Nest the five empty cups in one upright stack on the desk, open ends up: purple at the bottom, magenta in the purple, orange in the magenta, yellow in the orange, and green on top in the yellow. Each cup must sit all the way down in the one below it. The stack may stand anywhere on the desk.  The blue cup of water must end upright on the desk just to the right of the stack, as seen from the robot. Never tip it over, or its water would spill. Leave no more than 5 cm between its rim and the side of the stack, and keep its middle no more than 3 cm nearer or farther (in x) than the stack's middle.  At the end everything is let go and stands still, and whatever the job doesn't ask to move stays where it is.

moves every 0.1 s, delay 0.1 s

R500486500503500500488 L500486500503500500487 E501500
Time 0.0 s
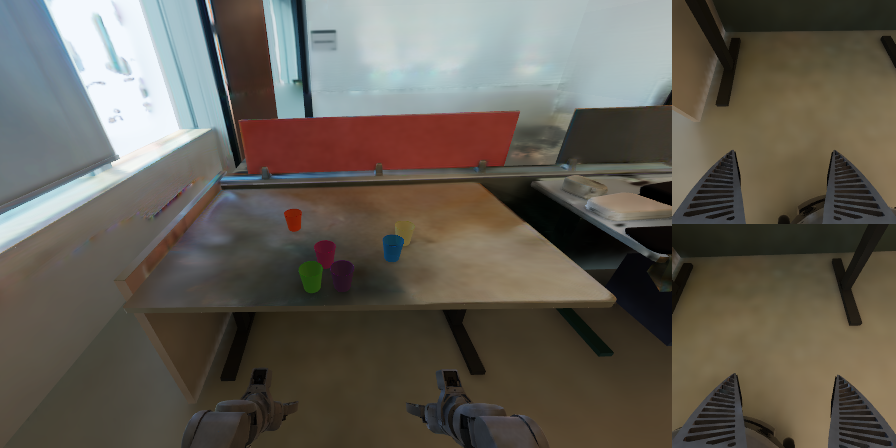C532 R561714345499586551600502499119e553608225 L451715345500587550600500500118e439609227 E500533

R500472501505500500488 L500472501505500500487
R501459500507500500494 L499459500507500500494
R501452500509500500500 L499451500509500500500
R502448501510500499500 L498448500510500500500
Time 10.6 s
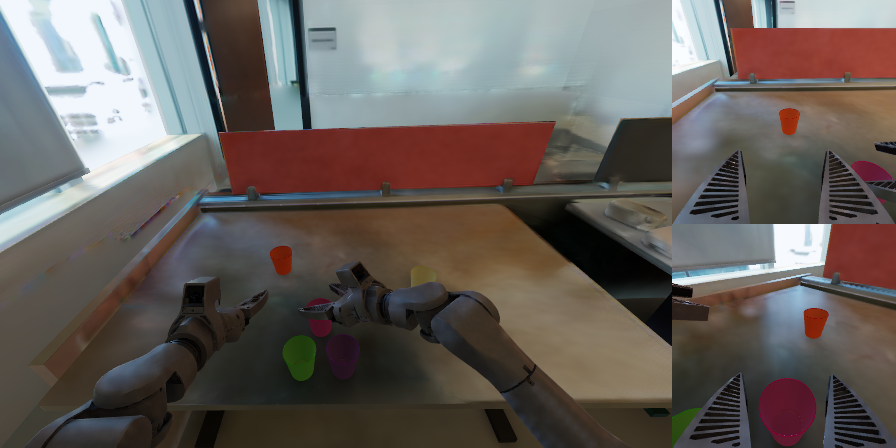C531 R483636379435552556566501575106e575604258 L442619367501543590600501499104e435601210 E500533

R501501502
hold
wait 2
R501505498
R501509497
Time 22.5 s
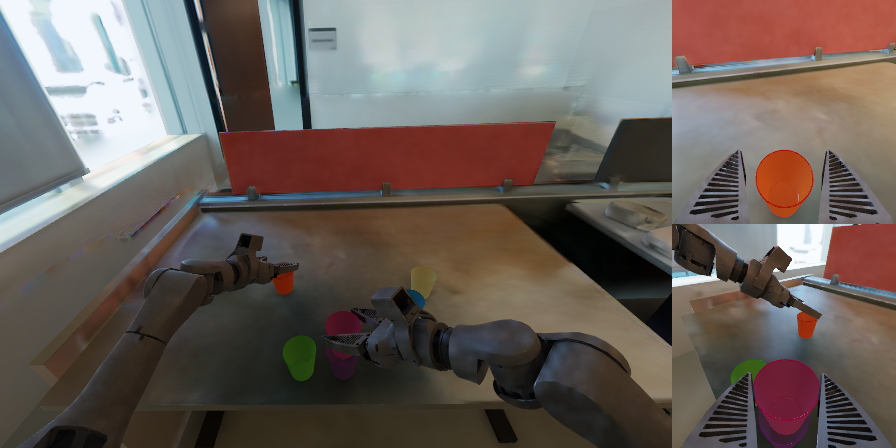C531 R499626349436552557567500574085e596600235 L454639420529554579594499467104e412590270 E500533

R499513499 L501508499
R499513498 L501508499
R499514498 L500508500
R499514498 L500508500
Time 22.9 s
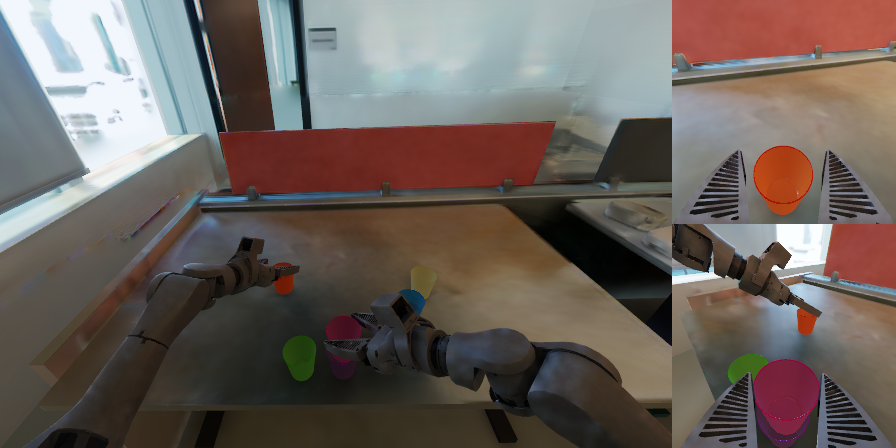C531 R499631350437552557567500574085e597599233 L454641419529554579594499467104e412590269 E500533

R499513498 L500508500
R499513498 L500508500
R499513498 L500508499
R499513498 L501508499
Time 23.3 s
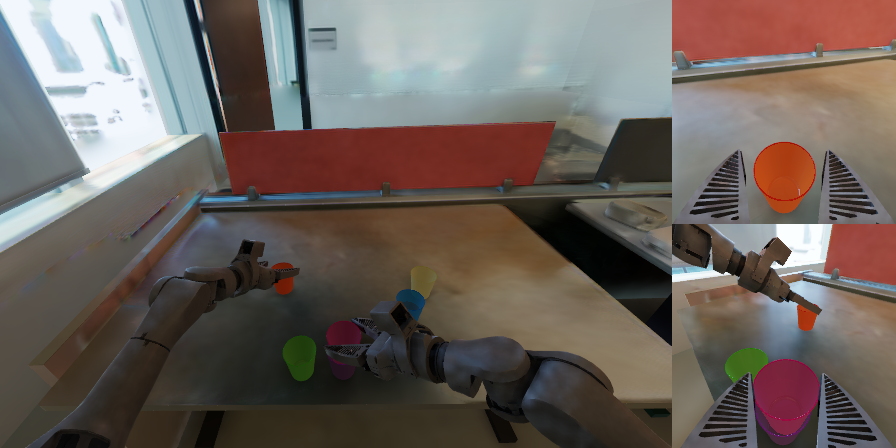C531 R499635350437552557567500574085e597599232 L454644420528554579594499467104e413590269 E500533

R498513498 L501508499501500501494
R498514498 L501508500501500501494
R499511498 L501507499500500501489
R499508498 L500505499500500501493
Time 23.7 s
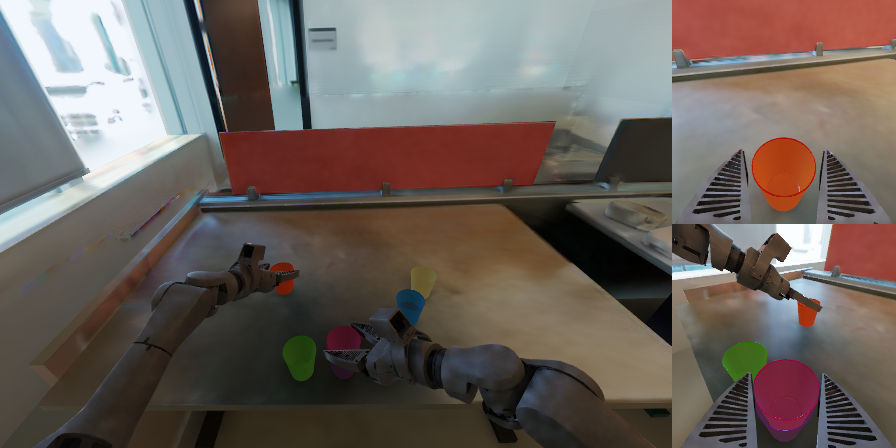C531 R499639350437552557567500574085e597599231 L454646419528553580594499467097e413591269 E500533

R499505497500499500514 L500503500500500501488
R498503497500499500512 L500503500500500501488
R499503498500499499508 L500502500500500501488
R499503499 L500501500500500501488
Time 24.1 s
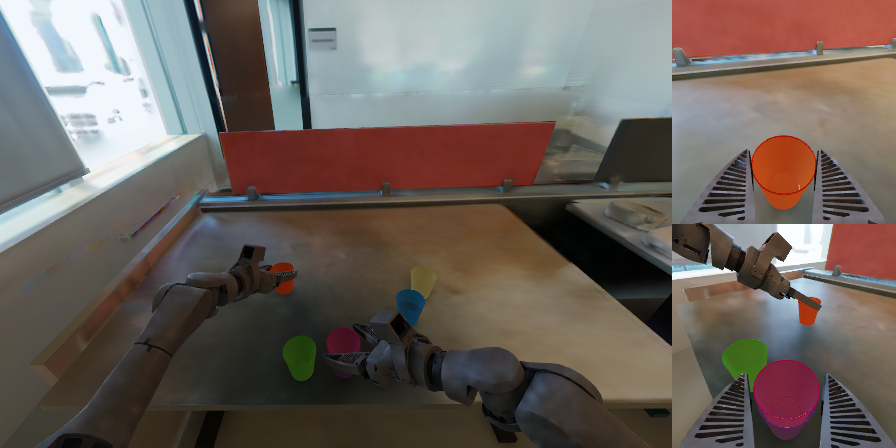C531 R499640349436552557567500575095e598599230 L454647419528553580594499467084e413591269 E500533

R499502499 L500501500500500501494
R499502498 L500501500500500501494
R499498499499500500512 L500496500500500501494
R500494499499500500512 L500491499500500500504
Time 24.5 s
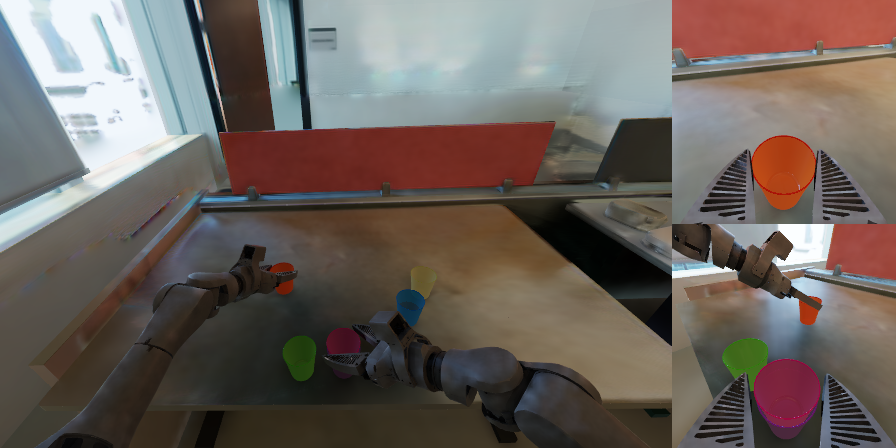C531 R499641349436552557566500575095e598599231 L454647419528553580594500467084e414591269 E500533

R499483500500500501506 L501478498
R499476502 L501468497
R500471503 L506461492500502500500
R503469505 L509458489500503500500
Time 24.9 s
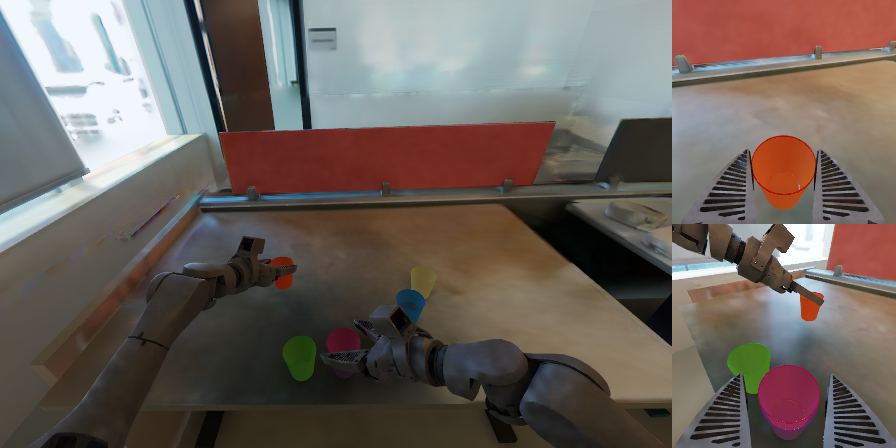C531 R499636349436553556566501575105e598599232 L455638418528554579594500467084e412590269 E500533

R506467508 L512455484501504500500
R508468510 L515455481501505500500
R508471511 L516462479500505500500
R508474511 L515467479500504500500
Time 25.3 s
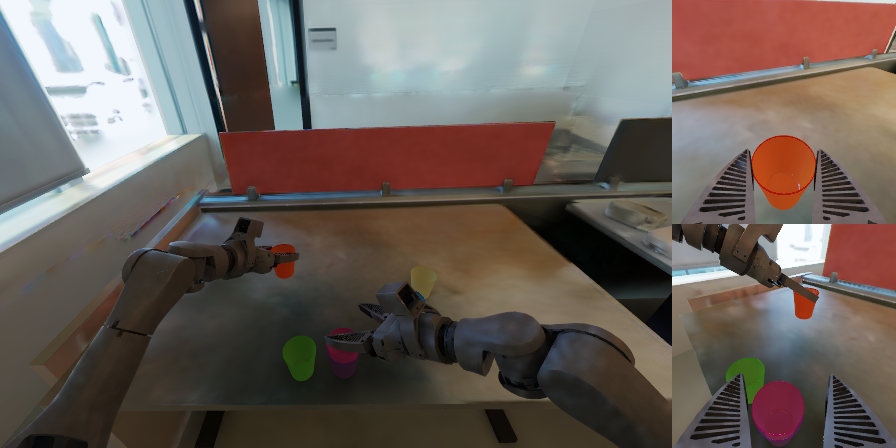C531 R502624352437553556567500575105e597599238 L459622411532554578592501462084e409589268 E500533

R504484507 L509480488
R501492503 L504493496
R499497499 L501499499
R499497500 L501498499
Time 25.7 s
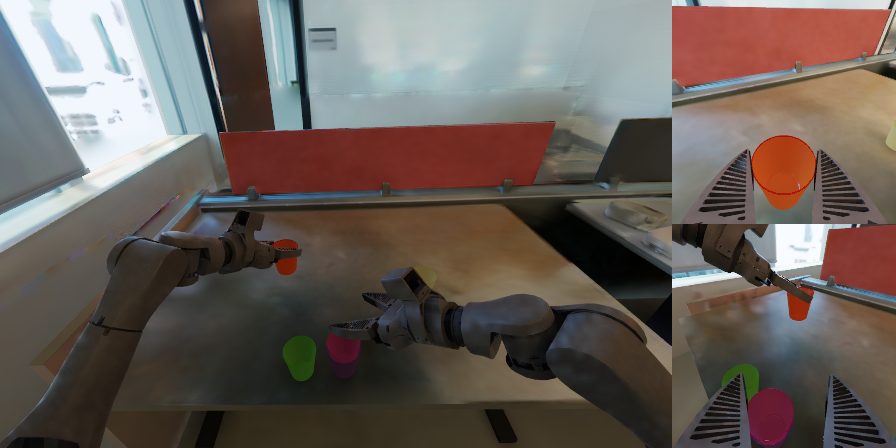C531 R504620354437553556566500575105e597599241 L462615407534554577591501459084e408588267 E500533

R499497500 L501498499
R499497500 L501498499
R499498500
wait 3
R504501506500501500500e500500502
R514506522500504500500e499500506
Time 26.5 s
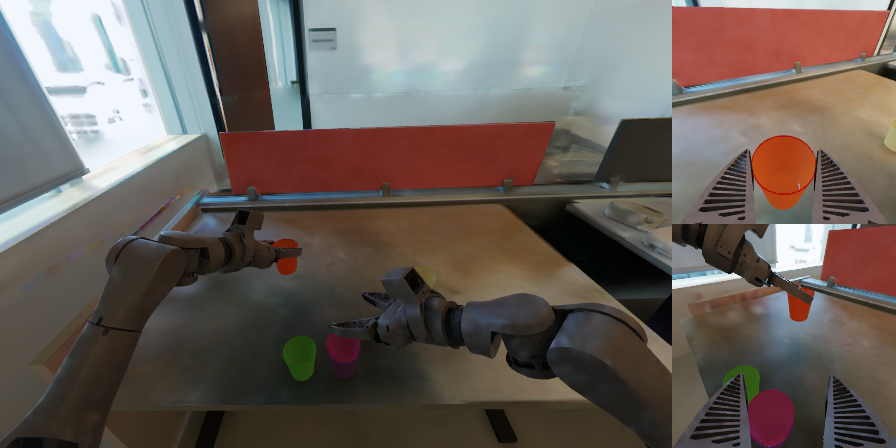C531 R504619354436553556566500575105e597599242 L462615407534554577591501459084e408588267 E500533

R529512544500509500500e499500512
R545516563500512499500e498499518
R559519575501515499500e497499523
R569519580501517499500e497498524
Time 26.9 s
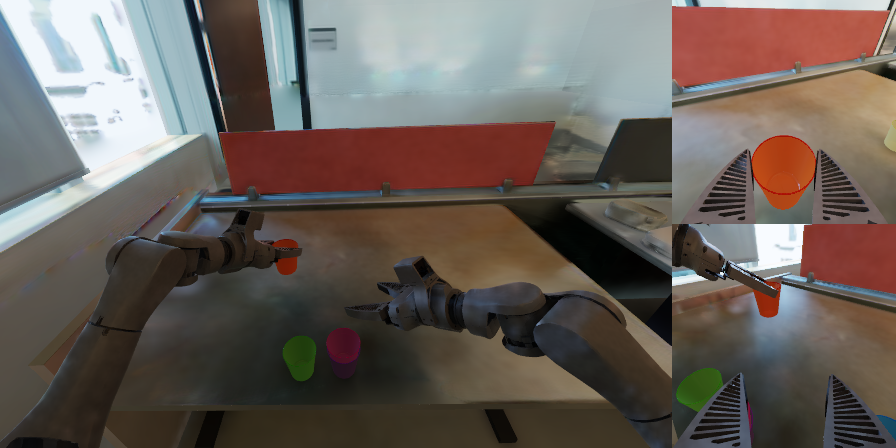C531 R517625372444553563575501566105e597599247 L462615407534554577591501459084e408588267 E500533

R575520577501517500500e497497526
R579518572501517499500e497496526
R575517561501516499500e497495524
R565513549501514500500e497495521
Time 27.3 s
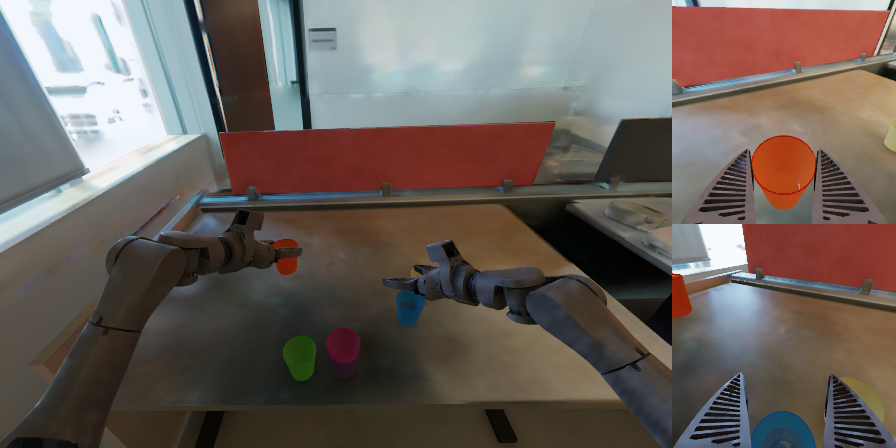C531 R543632398458553573587501549105e596598256 L462615407534554577591501459084e408588267 E500533

R554510537501511499500e498496516
R534506522501507499500e498497511
R516502510501503499500e499499505
R507501503
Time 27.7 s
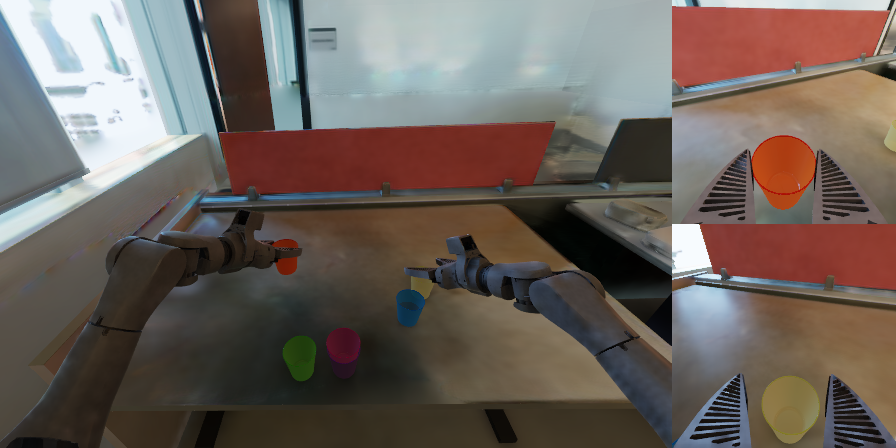C531 R563637412469552579593501536105e595597262 L462615407534554577591501459084e408588267 E500533

R504500502
R503501501
R503501501
R504501501
R502501500
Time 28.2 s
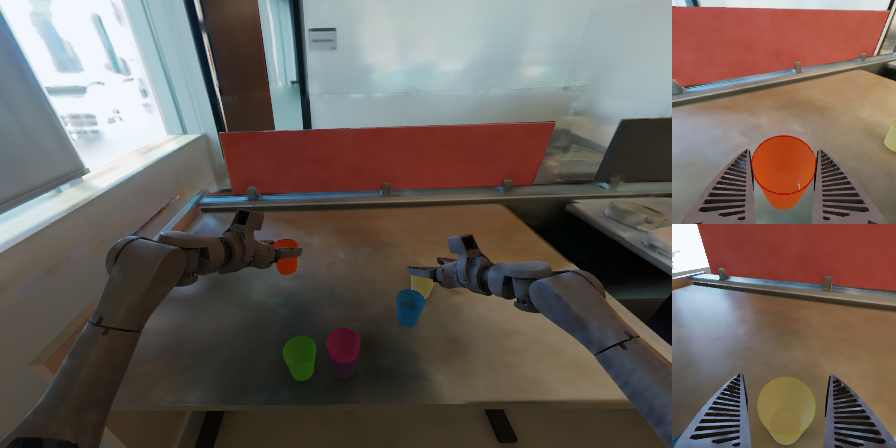C531 R564637413470552580594500535105e595597262 L462615407534554577591501459084e408588267 E500533

hold
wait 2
L505501494500502500500e498500496
L518503477500505500500e495502485
L536505454501510501500e491503471
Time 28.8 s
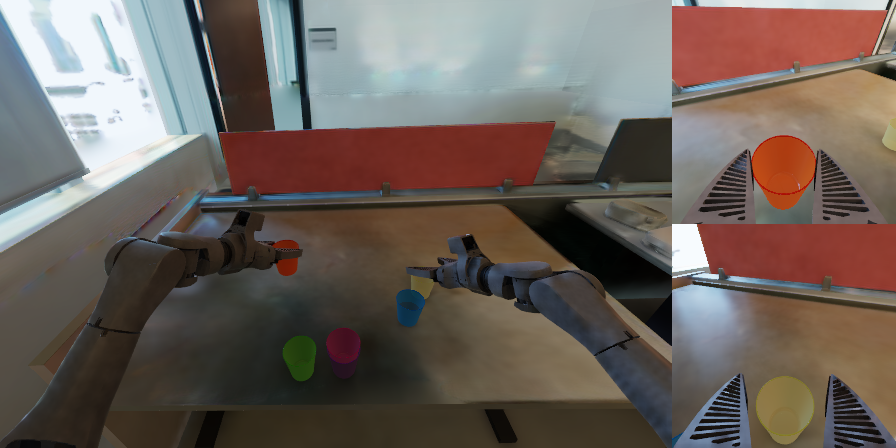C531 R564637413470552580594500535105e595597262 L464615405536554576590501457084e408588265 E500533

L551508433501514502500e487503460
L563509415500518501500e486500454
L568507404499519500500e486496453
L565504404498519500500e487493457
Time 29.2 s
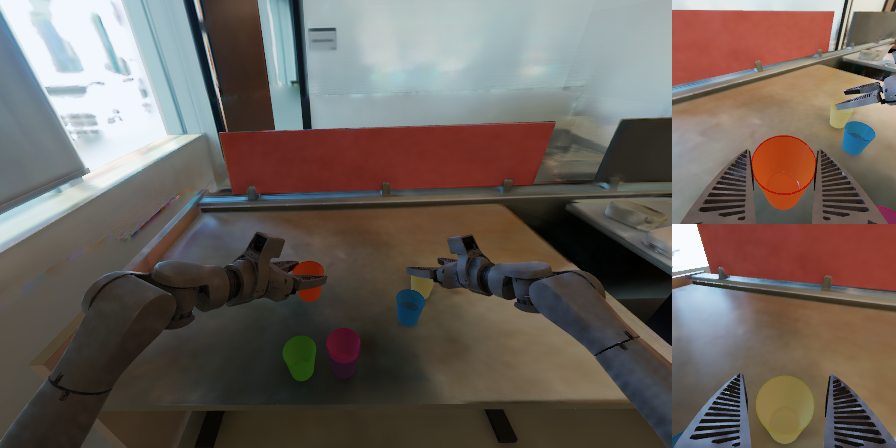C531 R564637413470552580594500535105e595597262 L485616377551553568579502439084e403589251 E500533

L552502418498516500500e489492467
L533501445499510499500e493494478
L515502475499504499500e497497488
L504501494
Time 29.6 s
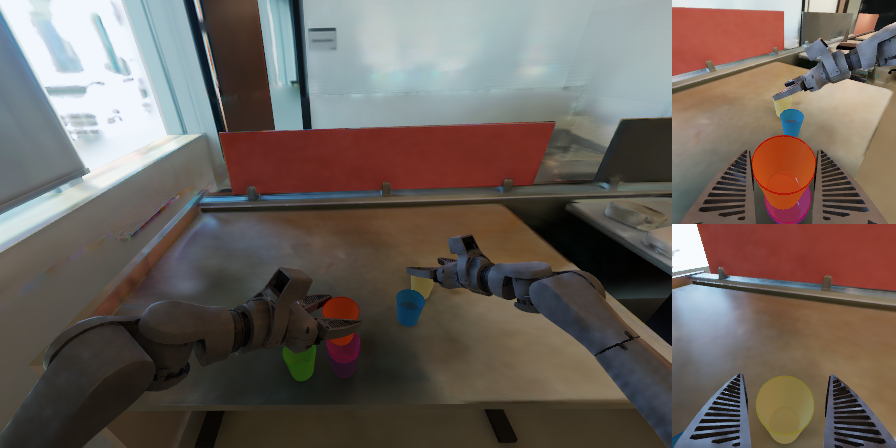C531 R564637413470552580594500535105e595597262 L502616350562554557567501426084e399587240 E500533

hold
hold
hold
R500502500 L501504501
R500505500 L501509502
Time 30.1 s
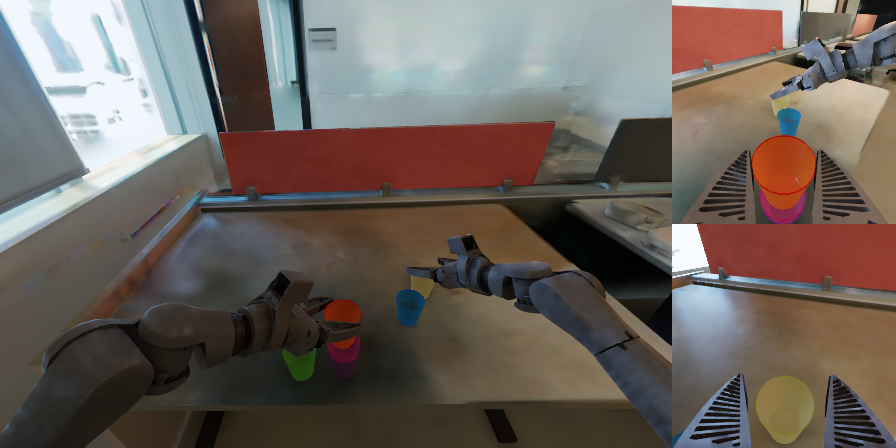C531 R564637413470552580594500535105e595597262 L503617349563554556567500426084e399586239 E500533

R500507499 L500513502
R499509498 L499513502
R498510498 L499514501
R496511497 L498514501
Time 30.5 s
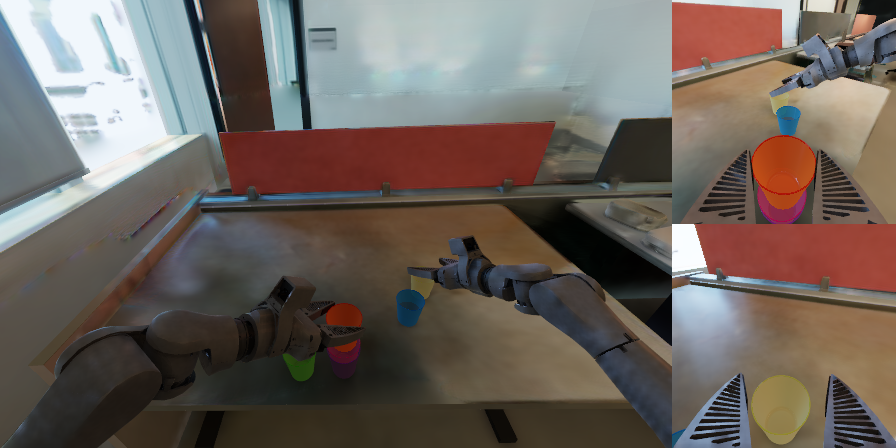C531 R566638414471552580594499535105e595597262 L504620349563553556567500426084e399586238 E500533

R495510497 L498514501
R496510497 L499514500
R496510497 L499514500
R496511497 L499514500
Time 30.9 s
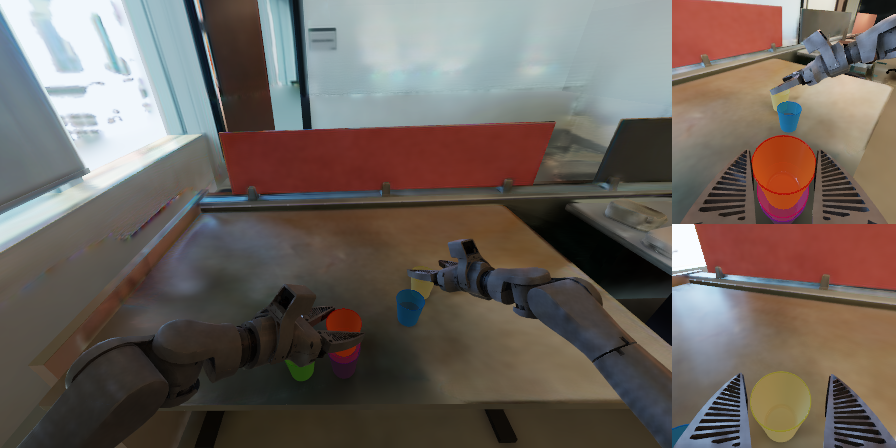C531 R566640414471552581594499534105e594597261 L504625349563553556567500426084e398585237 E500533

R496511497 L499514500
R496510497 L499514500
R495510497 L499514500
R495511498 L499514500
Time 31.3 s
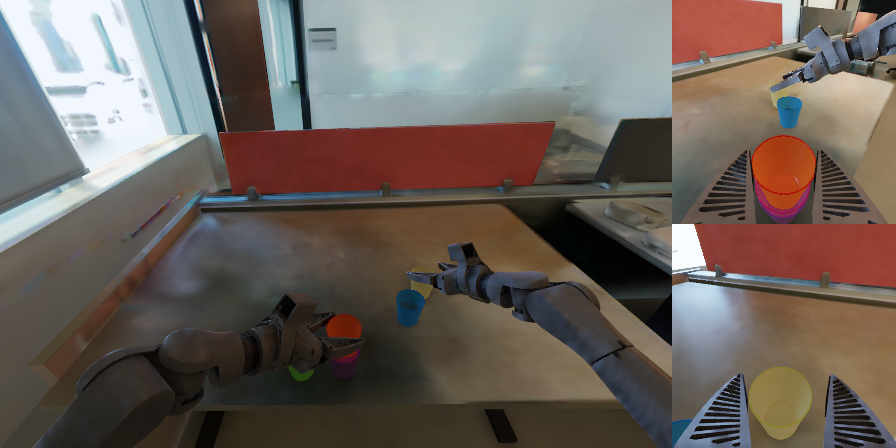C531 R566642413471552581594499534105e594598261 L504630349563553556567500426084e398585236 E500533

R496511498499499500494 L499514500
R496510498499499500494 L498514500
R496507498499499501490 L498511500
R496505498499499501494 L499508500
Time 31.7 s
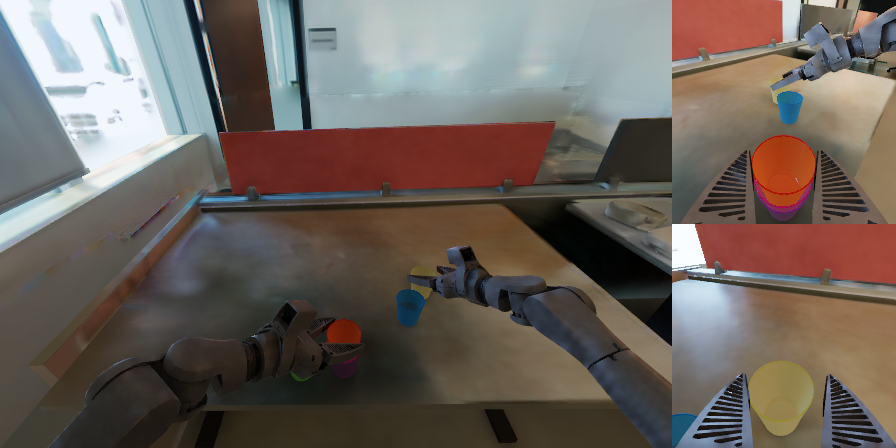C531 R566645413471552580594499535097e593598261 L504635349563553556567499426084e398585235 E500533

R496504499499499500488 L500505500501500501514
R496502499500499500488 L499503500501500501512
R496502499500499500488 L499502500500500500508
R496503498499500500488 L498502501
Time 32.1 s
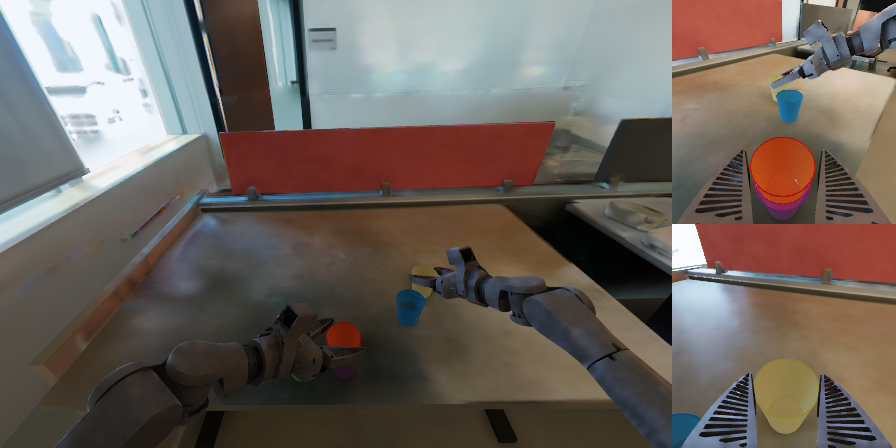C531 R565646413470552580594500535084e593598261 L504636349563553556567500426094e398585235 E500533

R496504497499500500488 L499502501
R497502498499499500494
R498502499499499500494
R499497499500500500494 L499497500500500501511
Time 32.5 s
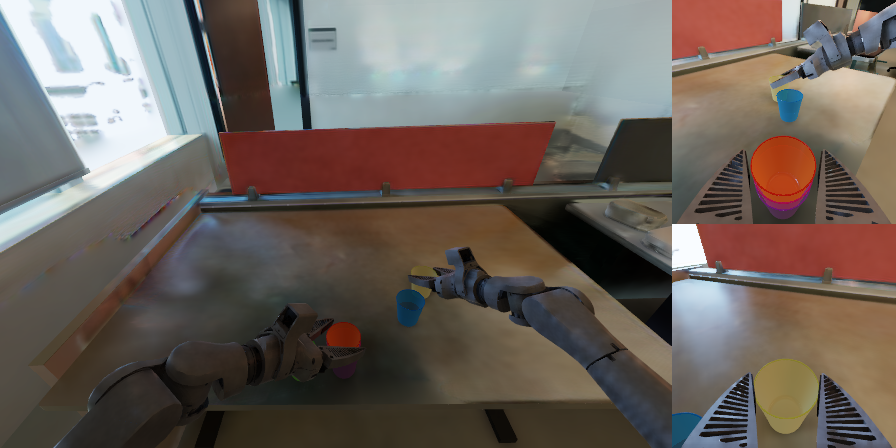C531 R565646413470552580594500535084e593598261 L504636349563553556567500426094e398585235 E500533

R500493499500500500504 L500494500500500500511
R499481498 L500485501500500500507
R500469499 L501480500
R497461497501499501500 L500474500
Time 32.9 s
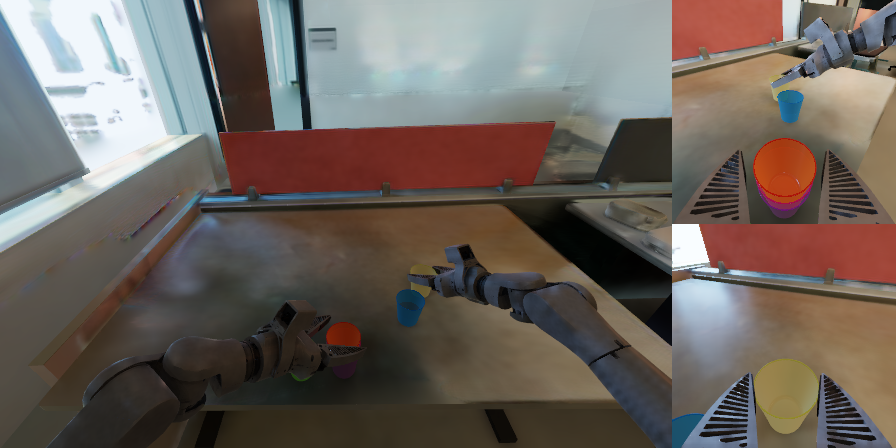C531 R564642412470553579593500536084e594597261 L503633349562554556567500426104e398585235 E500533

R494459494500498501500 L499472500
R492458491500497500500 L497472499
R489457490501497500500 L495472499
R486456487501496500500 L492473498
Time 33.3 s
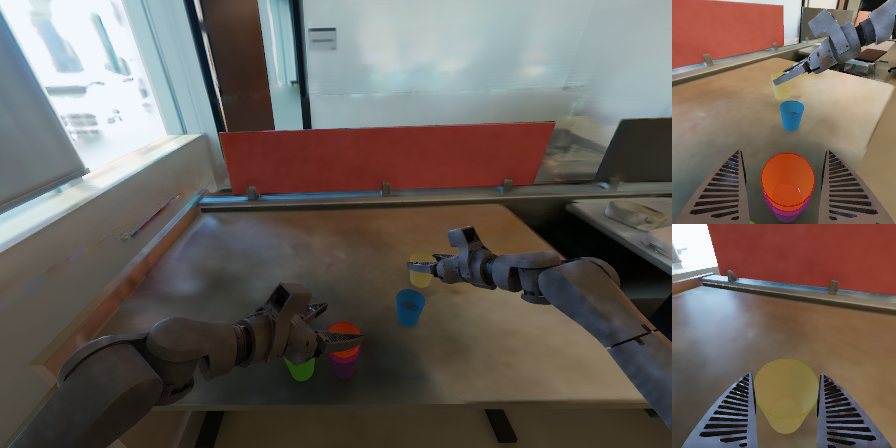C531 R560628408467553578592501539084e597595262 L501623349562554557567500426104e397585237 E500533

R484457484501495500500 L489472498e492491501
R485461485501495500500 L489476497e490489500
R485466485501496500500 L488480498
R492479492 L494490498
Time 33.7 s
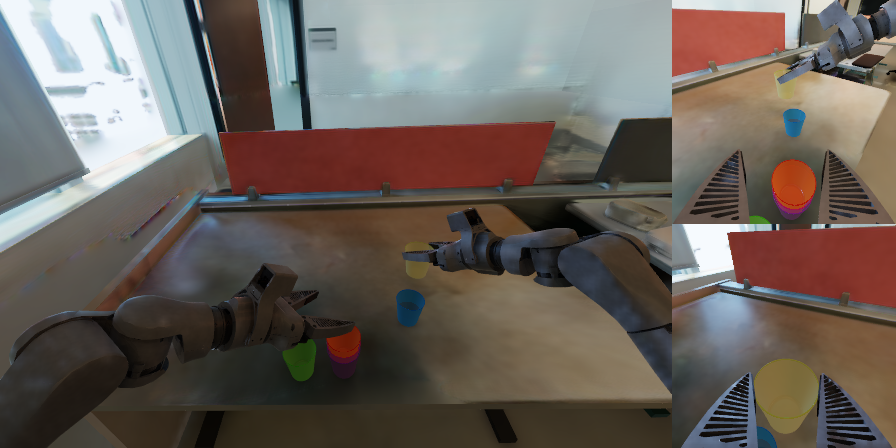C531 R553613402462553575589500545084e599594264 L496613349562554557567500426104e395582237 E500533

R498489499 L500496497
R501494501 L502499497
R500494501 L502499498
R500495502 L502500498
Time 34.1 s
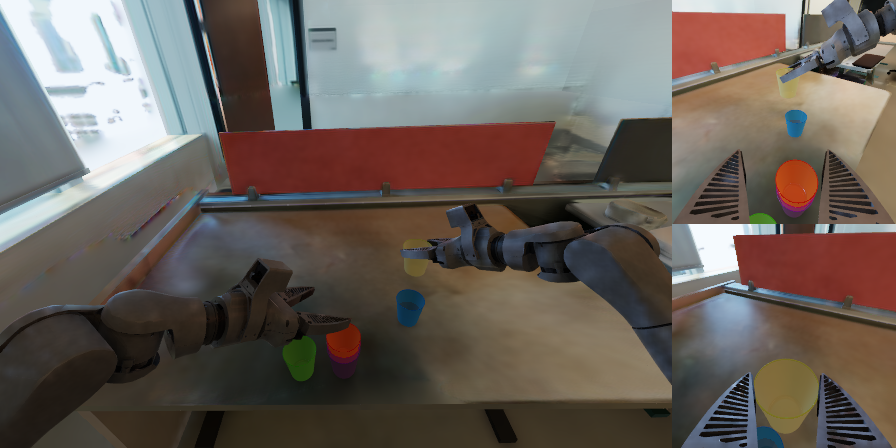C531 R552610400461553575589500546084e600593264 L495611349562554557567500426104e394581237 E500533

R501495502e504497501 L502500498
R501496501e505497500 L501499498
R502499501
hold
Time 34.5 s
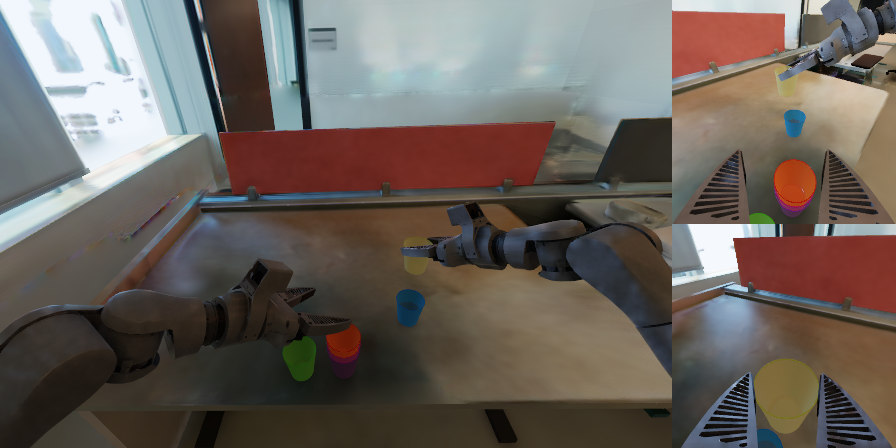C531 R552609401461553575589500546084e601593265 L495611349563554556567500426104e394581237 E500533

hold
hold
hold
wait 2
L494499502501498499500e501500493
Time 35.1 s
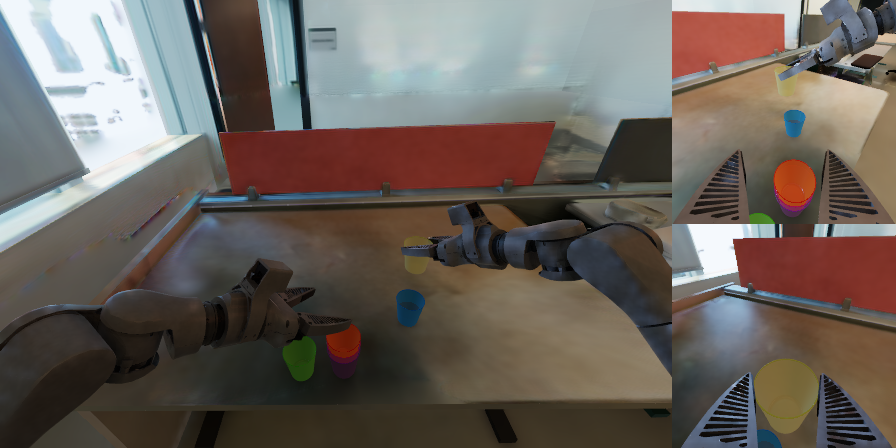C531 R552609401461552576589500546084e601592265 L495611349563554556567500426104e394581237 E500533

L475496506501492498500e504503477
L450496508501484498500e509505459
L429501505500478499500e514503446
L419509496498477500500e516499441
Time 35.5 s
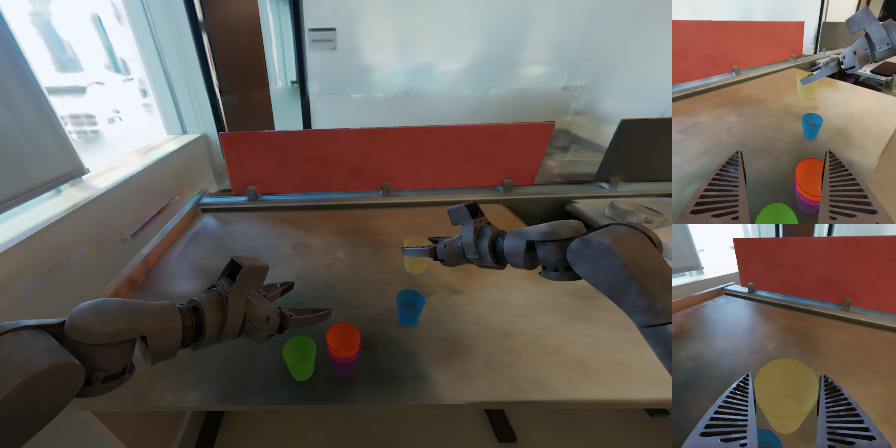C531 R552609401461552576589500546084e601592265 L485608352557551564575500434104e395582229 E500533

L425513489497480501500e516495447
L448512488497487501500e512495464
L477508493498494501500e506497483
L494504498
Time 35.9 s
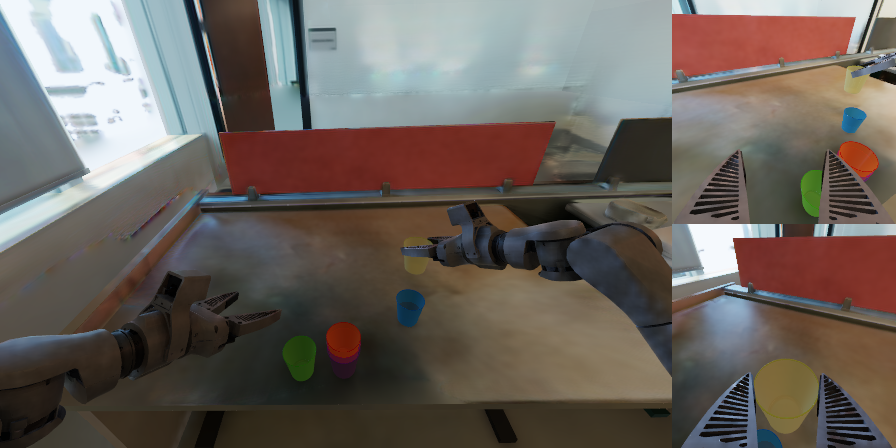C531 R552609401461552576589500546084e601592265 L456610350537553576590500456104e401581209 E500533

L498501500
hold
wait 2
R487500492500497499500e501500497
R455502468500489499500e502503489
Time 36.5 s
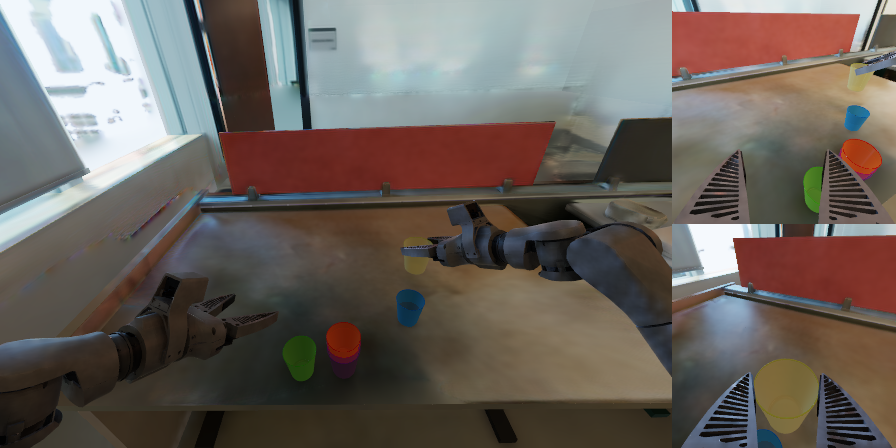C531 R551609400460553575589500547084e601593264 L455611350536554576590500457104e401581208 E500533

R419503436501480499500e503505479
R397506407500474499500e504507472
R396503392499473500500e504505472
R416500398499476501500e504503475
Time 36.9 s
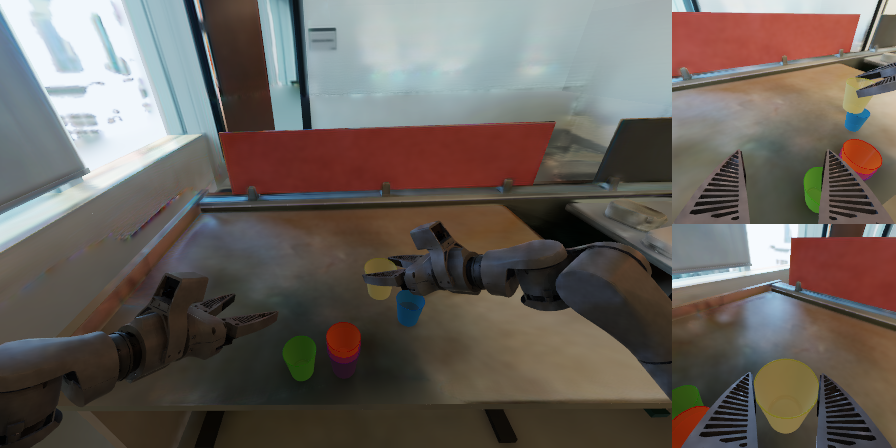C531 R518610373441553561572499570084e602594257 L455611350536554576590500457104e401581208 E500533

R449499430500484501500e503502482
R480500469500493500500e501501492
R497500494
hold
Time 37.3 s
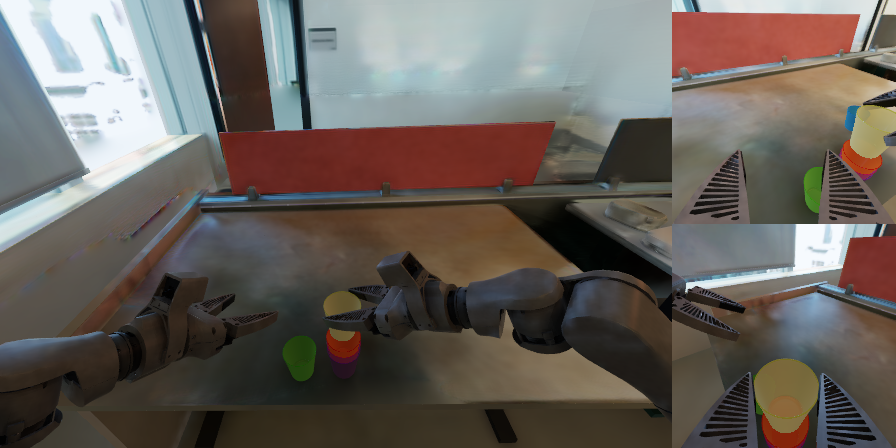C531 R499610349430552549557501582084e603595250 L455611350536554576590500457104e401581208 E500533

hold
hold
hold
hold
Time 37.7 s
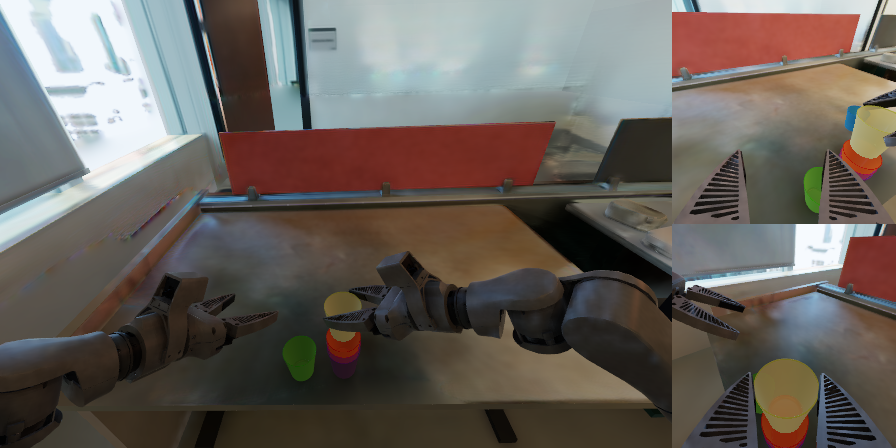C531 R499610349430553549557500582084e603595250 L455611350536554576590500457104e401581208 E500533

hold
R500504500
R500508500
R501512499
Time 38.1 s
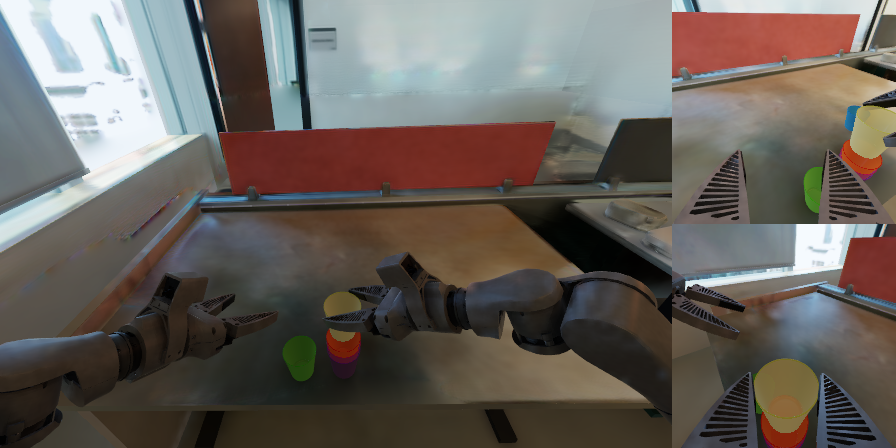C531 R499611349430552549557500582084e603595250 L455611350536554576590500457104e401581208 E500533

R502514500
R502514500
R501514500
R501514500
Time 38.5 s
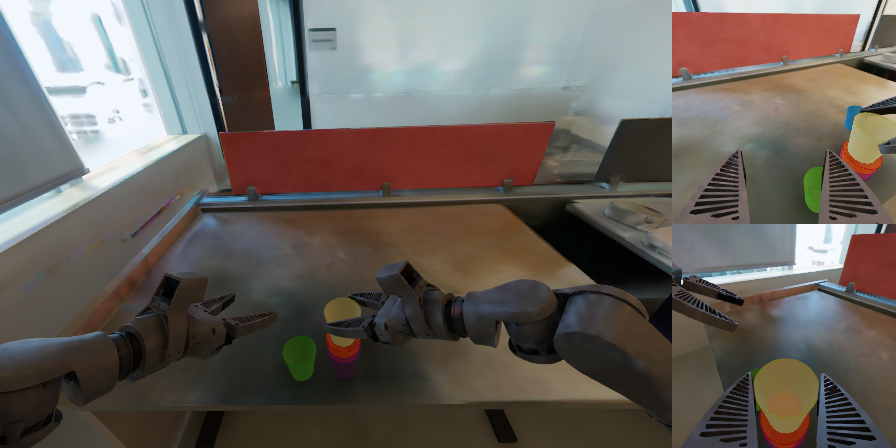C531 R499616349430552549557500582084e604595247 L455611350536554576590500457104e401581208 E500533

R501513500e506496494
R501513500
R502513500
R502514501
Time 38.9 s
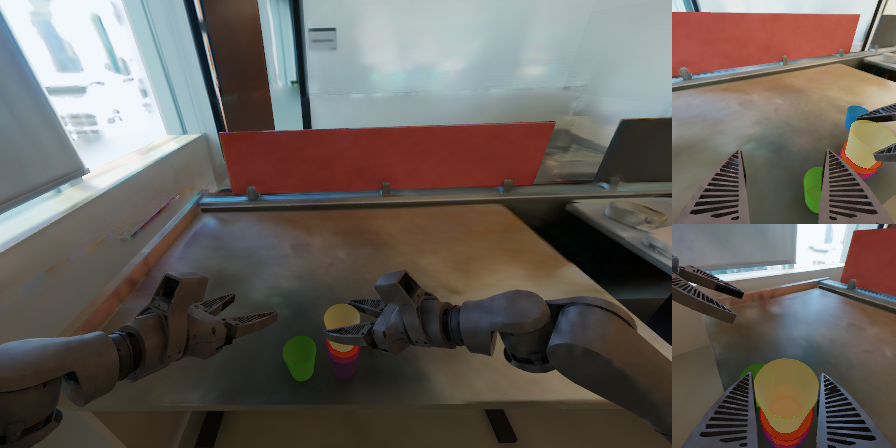C531 R499620349430552549557500582084e606594245 L455611350536554576590500457104e401581208 E500533

R502514500
R502513500
R501513500
R501514500
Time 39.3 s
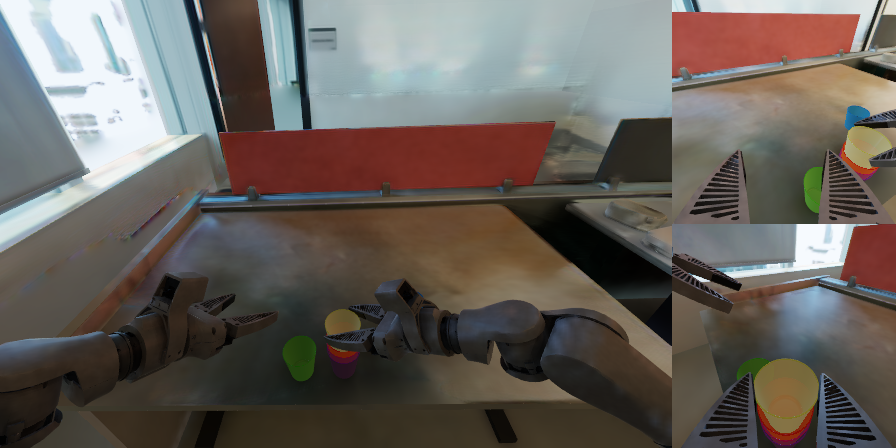C531 R499625349430552549557500582084e606594243 L455611350536554576590500457104e401581208 E500533

R501513500
R502511500
R502508500
R501505500500501500514
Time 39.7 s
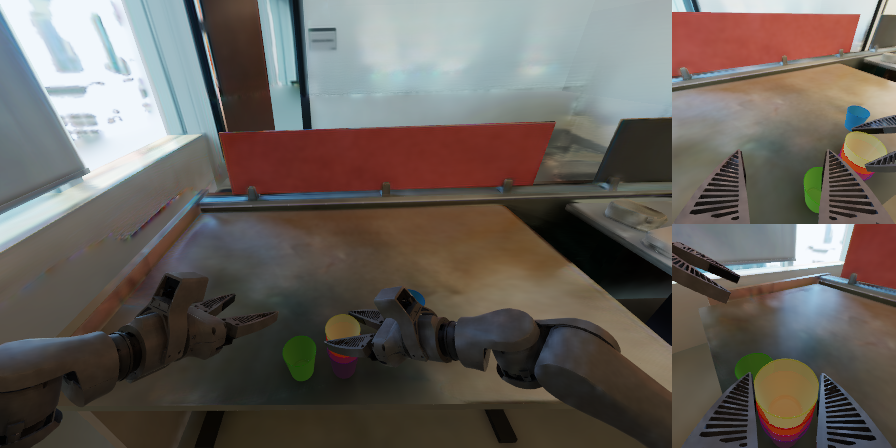C531 R499629349430552549557500582084e606594241 L455611350536554576590500457104e401581208 E500533

R501502500500501500514
R501501500500500500510
hold
hold
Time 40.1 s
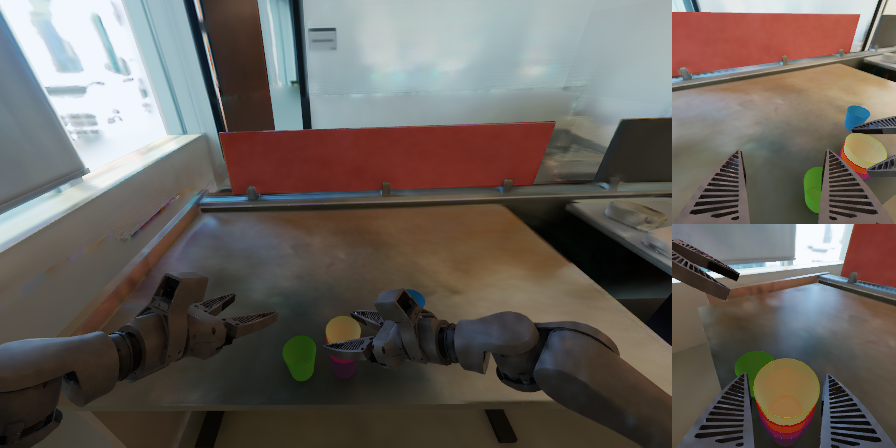C531 R499630349430553549557500582095e606594241 L455611350536554576590500457104e401581208 E500533

hold
hold
R501496501500500500511
R500492501500500500511
R500482501500500500506
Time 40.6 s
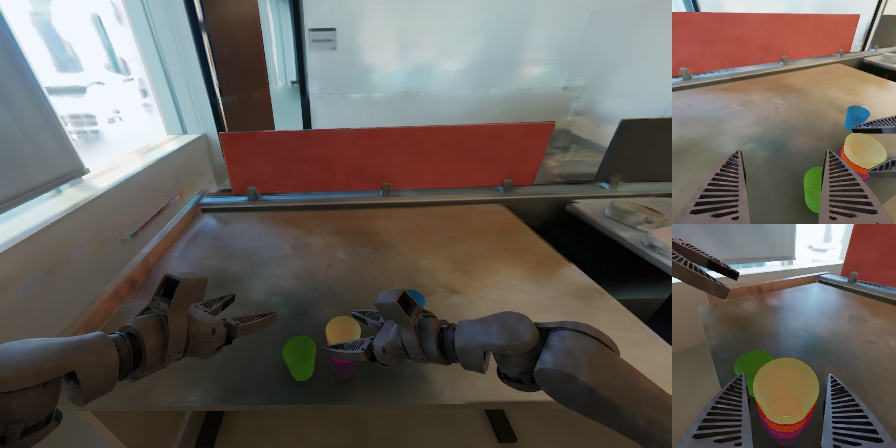C531 R499630349431553549557500582102e606594241 L455611350536554576590500457104e401581208 E500533

R500473501
R503467504
R505465506
R509468509
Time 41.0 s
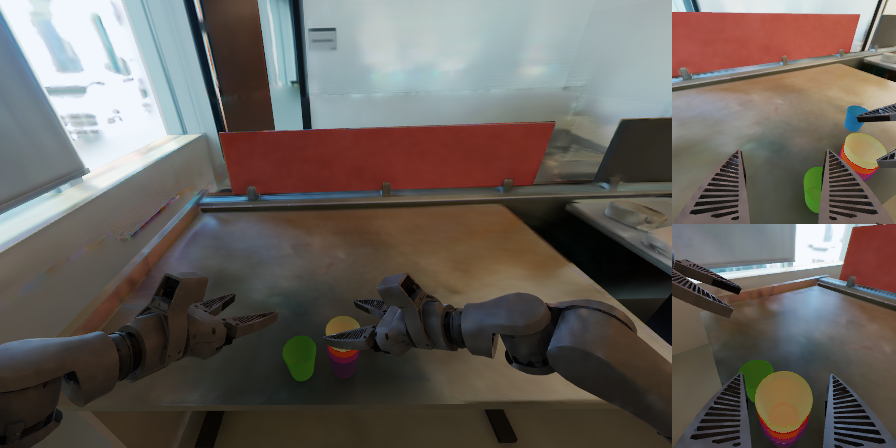C531 R501620350431553549557500582104e606593245 L455611350536554576590500457104e401581208 E500533

R511472510
R506483505
R501493501
R499497499
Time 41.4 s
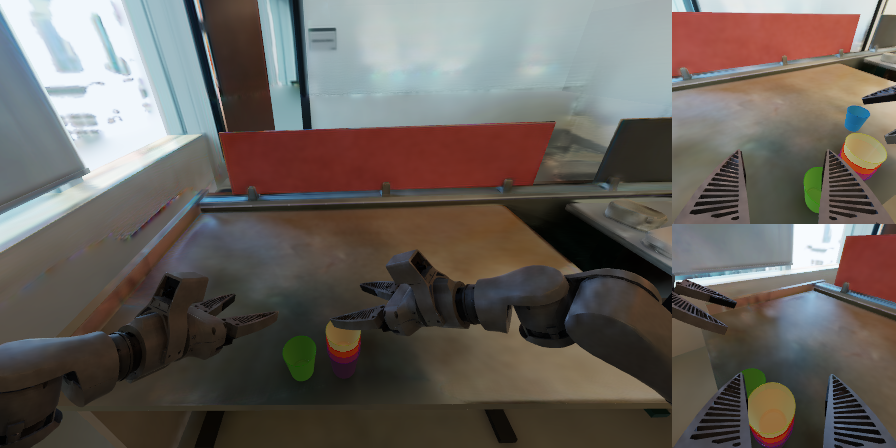C531 R504612353431553549558499582104e607592250 L455611350536554576590500457104e401581208 E500533

R499497499
R499497499
R499498499
R499498499
hold
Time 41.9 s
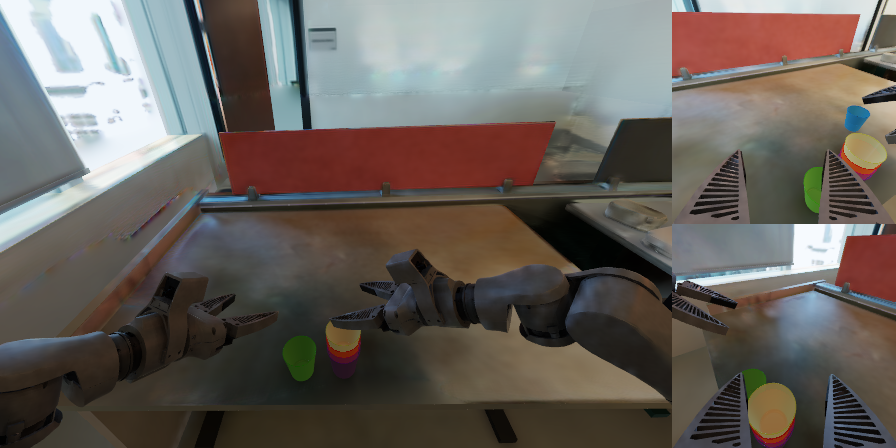C531 R504612353431553549557500582104e607592250 L455611350536554576590500457104e401581208 E500533

hold
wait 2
R510503516500505501500e496504497
R537515552501517503500e487511491
R575536584501529502500e478517483
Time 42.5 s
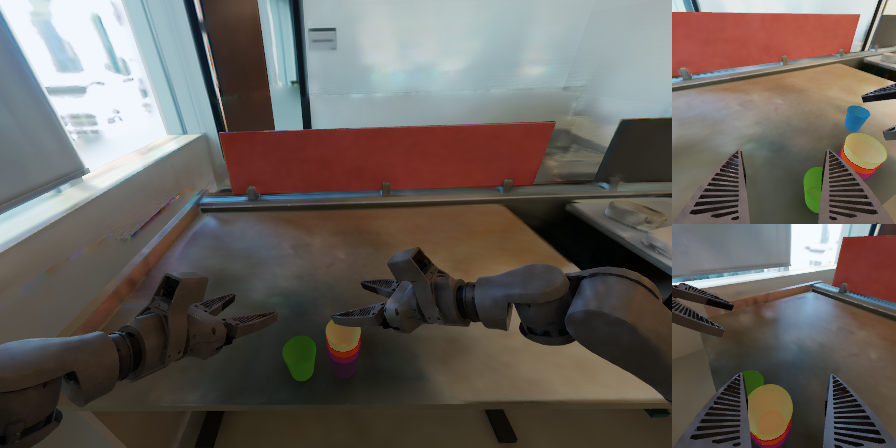C531 R507612358433552553562500579104e605594249 L455611350536554576590500457104e401581208 E500533

R600558583499534501500e472520479
R600567559498532499500e472518478
R570556528497521499500e480512483
R529528508498509500500e491505492
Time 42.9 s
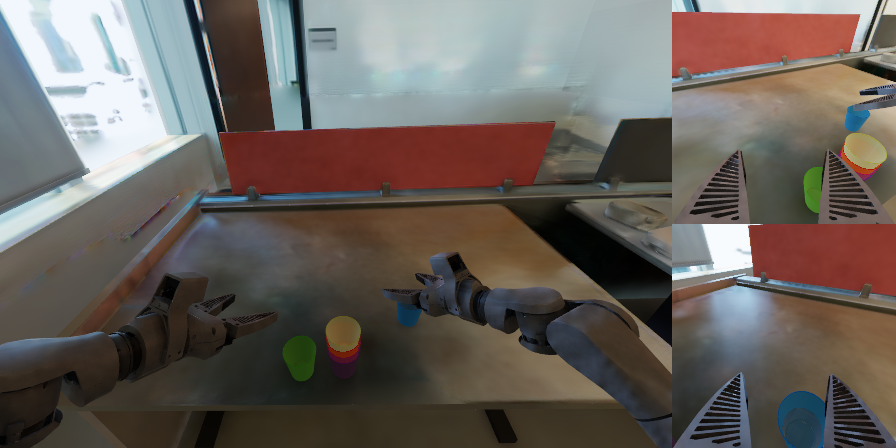C531 R543632386460552576589500546104e596600243 L455611350536554576590500457104e401581208 E500533

R508508502
R502502500
R500503499
R500503499
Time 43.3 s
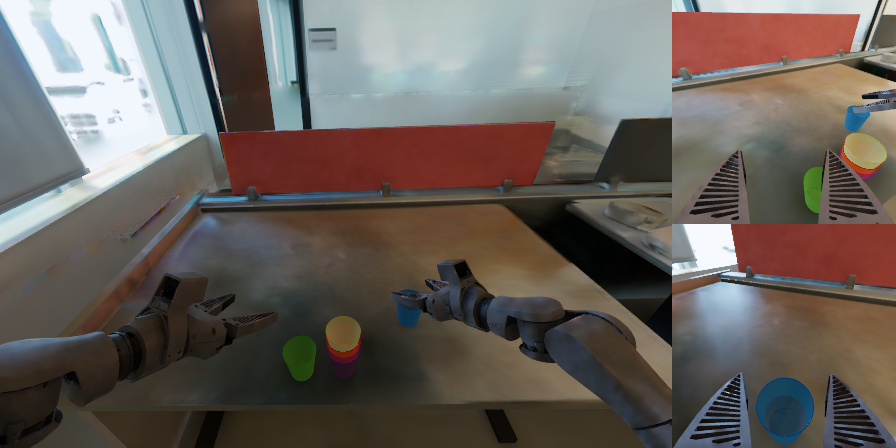C531 R548636388464552577591500542104e595601241 L455611350536554576590500457104e401581208 E500533

R501502500
hold
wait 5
L503502501501501500500e498498500
L512509505501504499500e494495504
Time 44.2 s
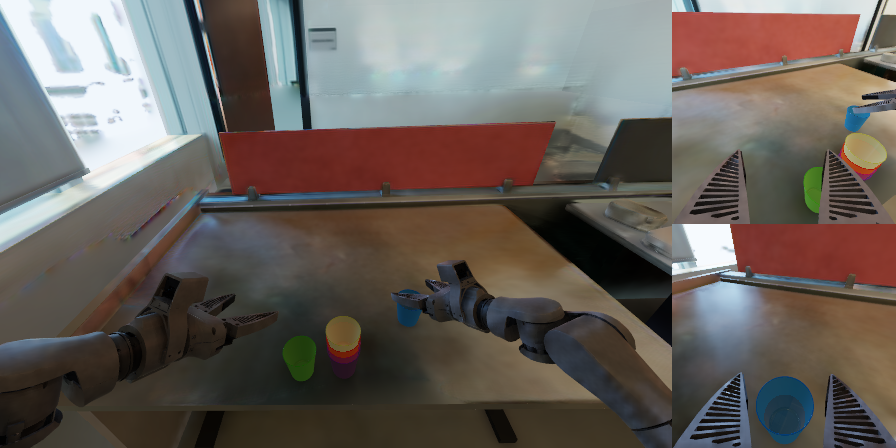C531 R548636388464552577591500542104e594601241 L455611350537553576590500457104e400580209 E500533

L521519509501507499500e487492511
L528529509501509500500e483489516
L531538505501511501500e482487519
L529545498500512502500e482486519
